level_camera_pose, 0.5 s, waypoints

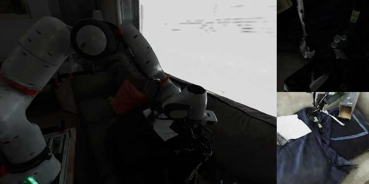R 276 559 516, 17 98 12, -59 0 81, 17. Camera 738, -1 45 90, 100 2 0
R569640379517598512441500581017

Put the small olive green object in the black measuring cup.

R569646386516598513441499581000
